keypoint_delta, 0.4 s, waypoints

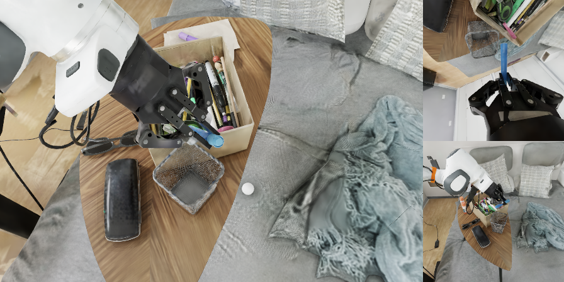R -8 424 223, 61 77 -20, 58 -26 77, 16. Camera 648, 0 89 45, 100 0 0

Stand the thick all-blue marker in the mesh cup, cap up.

R471559489537460484514474462
